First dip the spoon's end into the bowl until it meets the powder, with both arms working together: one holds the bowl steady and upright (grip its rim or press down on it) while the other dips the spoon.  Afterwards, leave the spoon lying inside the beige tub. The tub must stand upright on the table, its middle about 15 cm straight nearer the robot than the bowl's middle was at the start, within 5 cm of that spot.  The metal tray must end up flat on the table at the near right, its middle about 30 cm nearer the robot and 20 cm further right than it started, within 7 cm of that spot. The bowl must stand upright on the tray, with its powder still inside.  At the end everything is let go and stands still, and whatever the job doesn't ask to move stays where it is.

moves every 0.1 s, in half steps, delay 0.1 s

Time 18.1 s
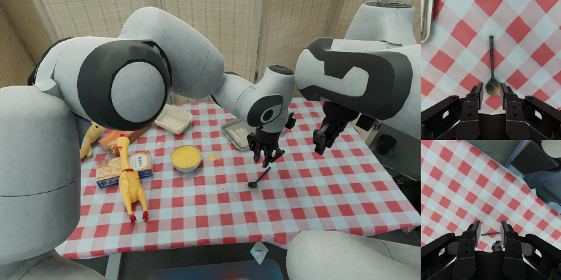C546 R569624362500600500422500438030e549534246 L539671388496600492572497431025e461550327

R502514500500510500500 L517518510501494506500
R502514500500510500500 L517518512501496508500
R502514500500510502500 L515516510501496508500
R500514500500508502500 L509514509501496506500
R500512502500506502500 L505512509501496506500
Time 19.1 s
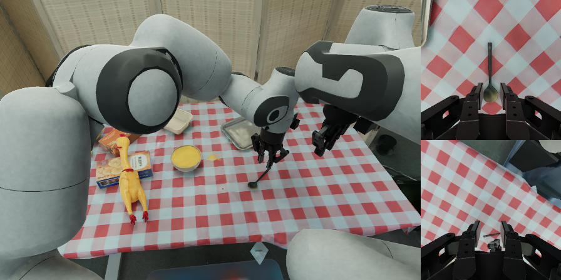C546 R569625361500600500418500443030e547534246 L542673389494599492574499433025e464553329

hold
hold
hold
hold
hold
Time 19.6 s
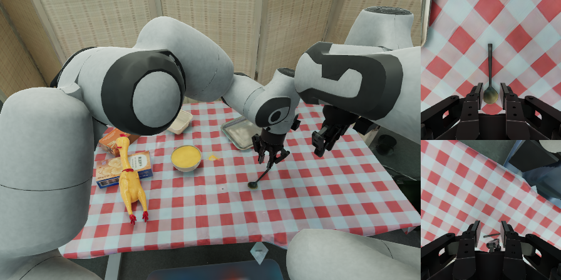C546 R569626362500600500418500443030e547534247 L542674389493599492574500433025e464554329

hold
R500496502
R500496502
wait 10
L496512498
L496526498
L496548498
L496564498
L500572500
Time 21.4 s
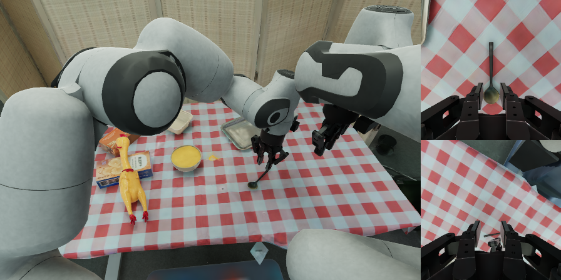C546 R569625362500600500418500443030e547534247 L541677389492599491574500433025e465555330

L506562501
L508554501
L510544503
L509536505
L511534505504498496500
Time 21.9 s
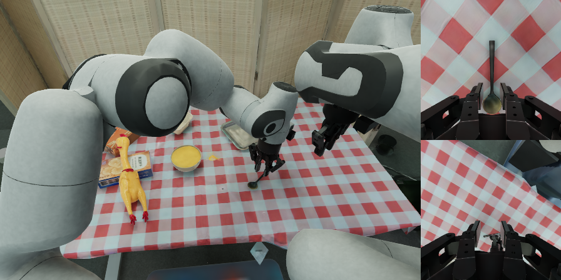C546 R569625362500600500418499443030e547534247 L540685388492599490574499433025e466559333

L511532505504498496500
L511532505
L509534505
L509530505
L509524507
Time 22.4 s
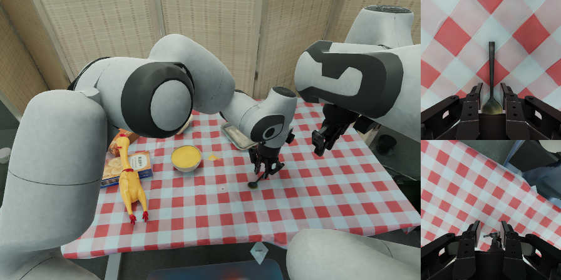C546 R569625362500600499418499443030e547534247 L540689388492599491574500433025e467560333

L509518507
L511514507
L511514507
L511514507
L509512505
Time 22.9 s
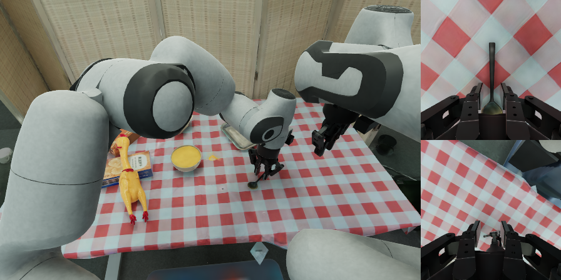C546 R569625362500600499418499443030e547534247 L541690389493599491574500433025e467561334

L506510503
L504504502
L502500504
L502498504
hold
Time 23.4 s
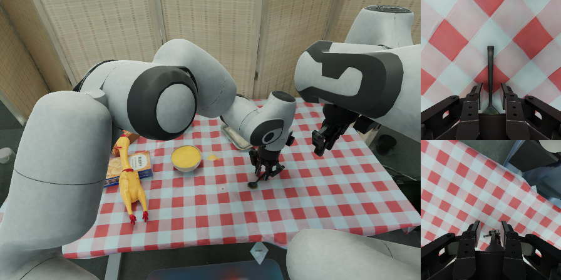C546 R569625362500600499418499443030e547534247 L542691389493599492575500433025e468562334

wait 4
L498502498
L498506498
L498508498
L500508500
L500508500
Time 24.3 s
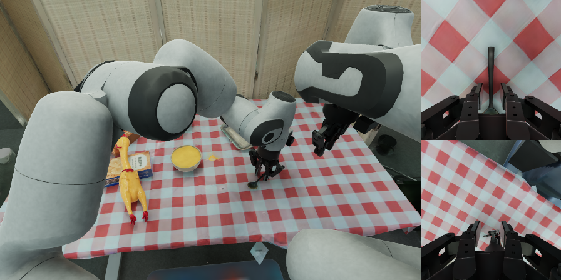C546 R569625362500600499418499443030e547534247 L542692389493599492574500433025e468562334

L502508502
L502510502
L500500500
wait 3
L500500500500500500475
L500500500500500500475
L500500500500500500475
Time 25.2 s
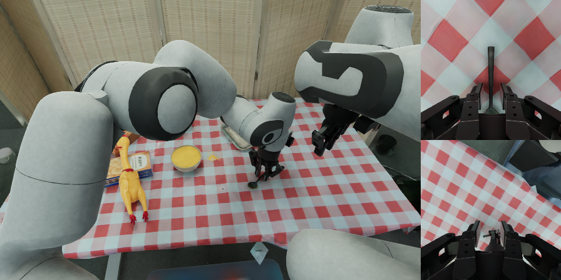C546 R569625362499600500418499443030e547534247 L541692389493599492575500433009e468562334

L500502496500500500491
L500500496500500500494
L500500498500500500494
L500500498500500500494
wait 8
L500488498
L500474498
L492446499496506496494
L484416500495512493494
L482416498493512493494
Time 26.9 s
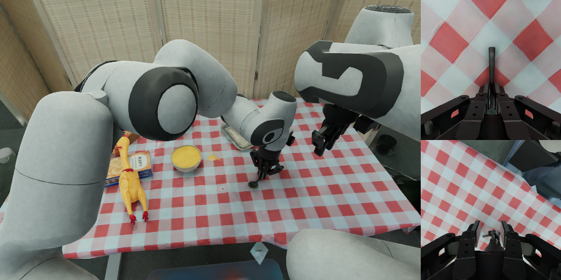C546 R569625362499600500418499443030e547534247 L542690390494600493573500432006e467561334

L465416492487522486494
L449424486482532482494
L436432482478540477494
L428436481479544473494
L428436481479546471494
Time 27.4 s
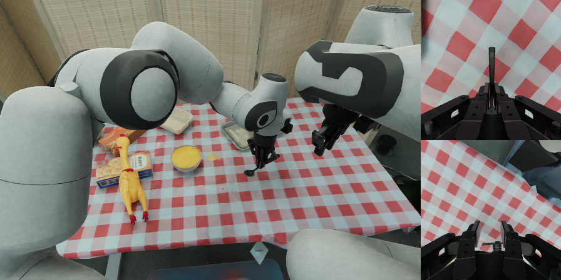C546 R569625362499600500418499443030e547534247 L537678393502599488558489420006e459555333

L430436478481546472494
L434436476483546470494
L438436477486546468494
L438438477488546468494
L438438477488544466494
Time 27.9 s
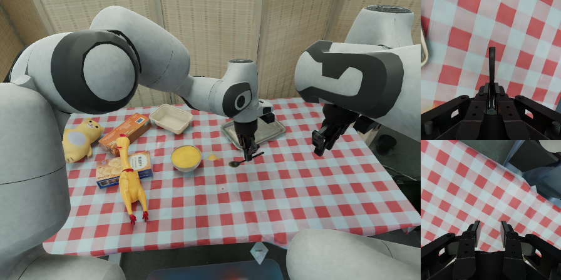C546 R569625362499600500418499443030e547534247 L526669394515596477530474408006e446550332

R489506507 L438442477490544467494
R478512514 L436446476492544465494
R455524527500502502500 L436454478494544465494
R437538541498506504500 L438458479494542463494
R441538541497508506500 L454466477495532471494
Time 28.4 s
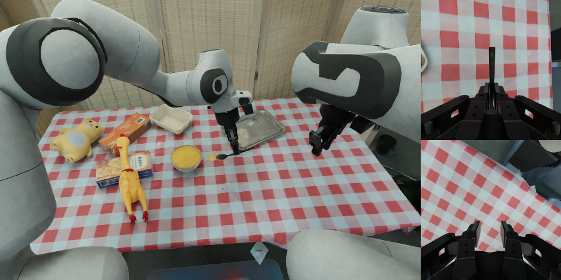C546 R566626363499600499419499442030e548533249 L515662394526591468498467405006e435547331

R434544551497508508500 L458472477495528473494
R431544558497510508500 L465474476497526473494
R424546564499510508500 L464474478497528471494
R416548567497510510500 L460478479497528471494
R414550566497510510500 L456480483498528470494
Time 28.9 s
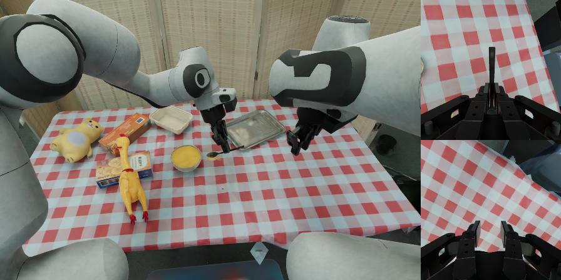C546 R554633370497600497418496443030e550529259 L507660394532587463478469408006e428547330

R414550566497510510500 L458482483496526467494
R414550566497510510500 L460484483496526465494
R412550566497512510500 L461488485496526463494
R412550566497512510500 L465488486498526464494
R412550566497512512500 L467488488498526462494
